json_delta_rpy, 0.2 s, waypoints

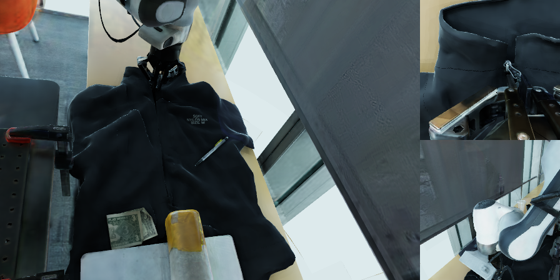R 564 384 42, 0 0 -100, 100 2 0, 11. Camera 394 -242 589, 39 58 -72, 92 -21 32

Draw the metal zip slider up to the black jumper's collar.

{"arm": {"position": {"x": 0.6, "y": -0.8, "z": 2.1}, "rotation": {"roll": -0.1, "pitch": 0.3, "yaw": -0.2}, "grip": 0.00}}
